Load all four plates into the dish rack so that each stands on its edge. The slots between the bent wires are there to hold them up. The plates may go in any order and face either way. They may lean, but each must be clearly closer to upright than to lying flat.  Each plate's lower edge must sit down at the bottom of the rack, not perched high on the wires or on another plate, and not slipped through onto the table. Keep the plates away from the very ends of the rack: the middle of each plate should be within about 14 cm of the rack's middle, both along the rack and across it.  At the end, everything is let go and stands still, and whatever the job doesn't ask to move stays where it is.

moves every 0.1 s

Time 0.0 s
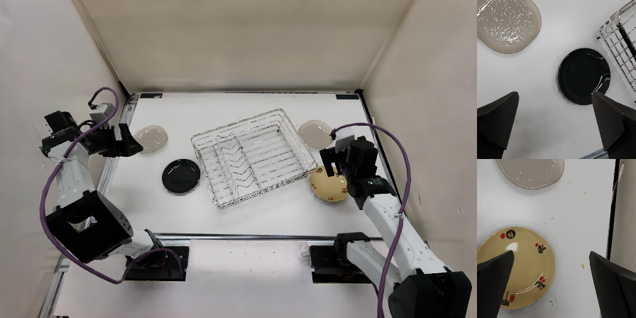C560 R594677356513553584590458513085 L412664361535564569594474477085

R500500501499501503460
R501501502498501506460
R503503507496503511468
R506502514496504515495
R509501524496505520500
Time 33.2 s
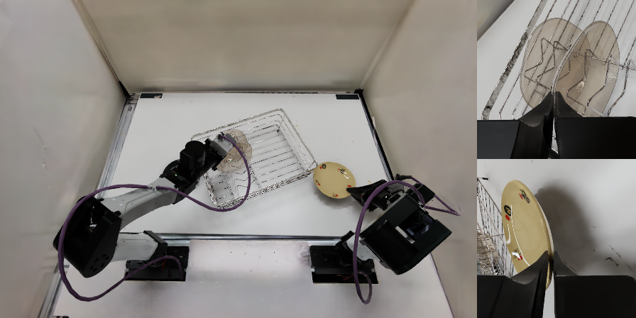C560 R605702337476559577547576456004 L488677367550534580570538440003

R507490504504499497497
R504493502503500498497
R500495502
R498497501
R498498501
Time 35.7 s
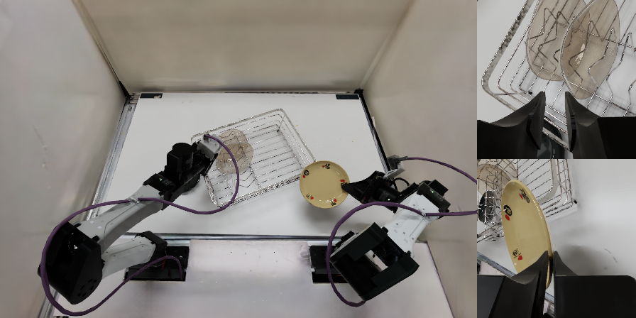C560 R587673329449539577577560521004 L478677360547542577576525440023

R460478512507490500497 L490490495486499490505
R460480514506490500497 L490491494486499490500
R462485516505491501497 L488493494485499489509
R466488520504494500497 L487494493485500489509
R470491525503496498497 L487494494485500489507
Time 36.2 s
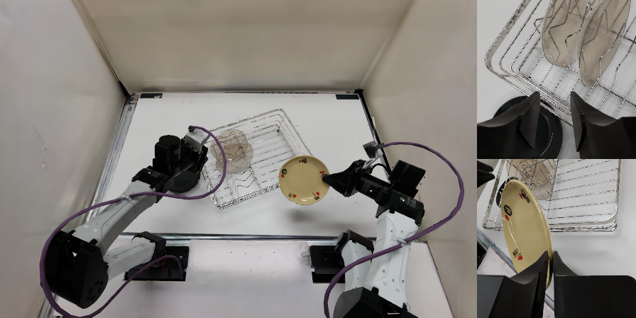C560 R569664331434531569572552545004 L472677360546549574581510442035

R472491529504497496497 L487494494485500489506
R473489532506499494497 L488495494485501489505
R474490535507500494497 L488497494484501489500
R473489537509500493497 L487500494483501489500
R474485540512500492497 L488501493483501489500
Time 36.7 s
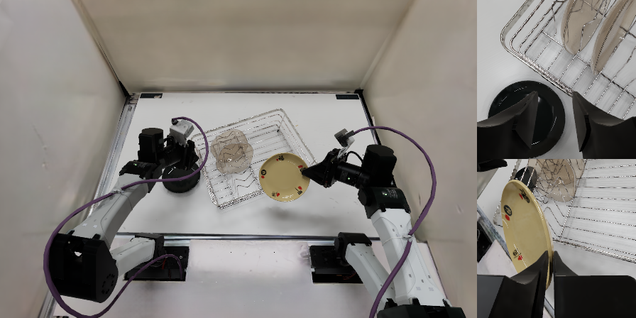C560 R552662336424532556564547561004 L462677361548556568585492447040

R473479541515499492497 L488501493484501489500
R471476542517498492497 L487501493484501489500
R469477542518497493497 L487501494484502489500
R470479540518496493497 L487501494484502489500
R469479540520495492497 L486501493484502489500
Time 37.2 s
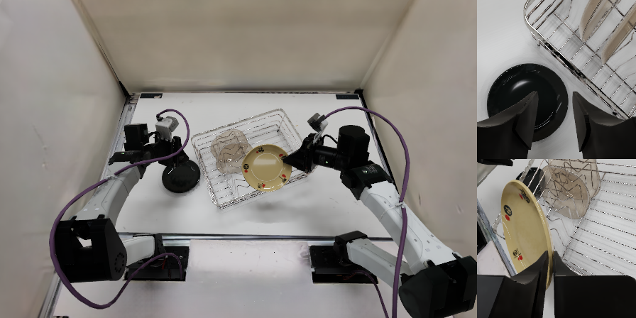C560 R538658345418533547558537573004 L452680361550562560586474456040

R468480540521494492497 L485502492484502488500
R470481537520494493497 L487501492486503489500
R469483536520493492497 L484503492485503488500
R468484536521491492497 L483503492484503488500
R473485532519493493497 L486501493487503489500
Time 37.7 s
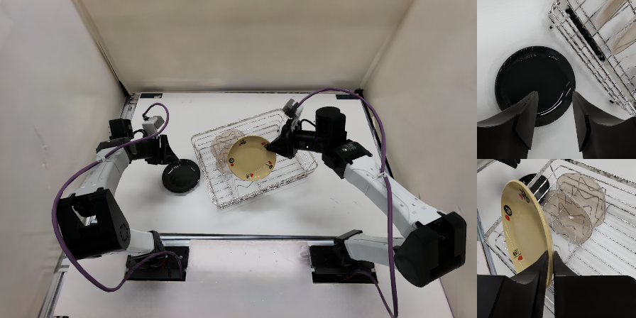C560 R525655353414533539548524585004 L443683361553567552585460465040

R472488532520491493497 L482504492486502488500
R471490531520489492497 L480505490484502486500
R468490530521486491497 L472507492482500485500
R469494526521484490497 L468510491481500484500
R479499517516488492497 L482505489486502486500
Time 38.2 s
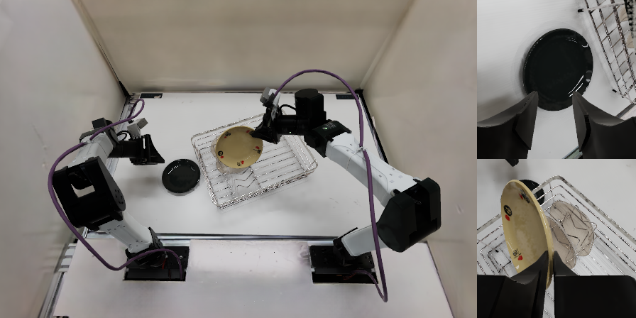C560 R513651364411534529532502595004 L427691362557571541582446480040

R485501513514488492497 L487503488487502486500
R488502510513489493497 L491500489489502486500
R488500510513489493497 L489499493489501487500
R490502507511491494497 L492498493491500488500
R492504505509492494497 L495497492491500488500
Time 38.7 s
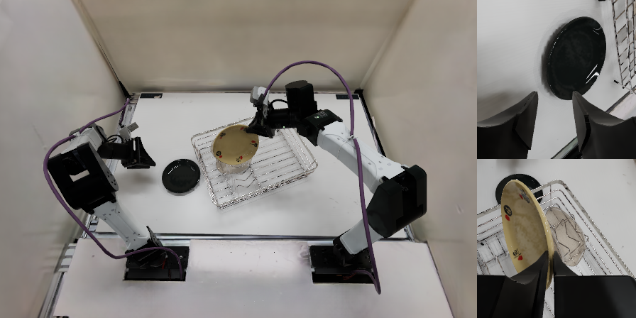C560 R509651367409537521518489598004 L419696361562571533578438488040

R494504505508493495497 L499496493492500488500
R494504505508493495497 L499496495492500489500
R494504505507494495497 L501497494492499489500
R495504504507494496497 L502495494493499490500
R495503503506496497497 L503493495494500491500
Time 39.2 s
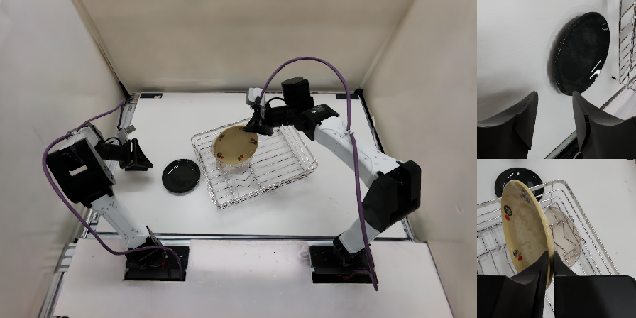C560 R508651368410539516510482598004 L416698361565570529575434494040

R496504503506495496497 L504494496494499491500
R496504503507494496497 L506496496493499490500
R496503504507494496497 L507497495492499490500
R497504503505496497497 L507495496493499491500
R497504502503498497497 L507492496495499492500
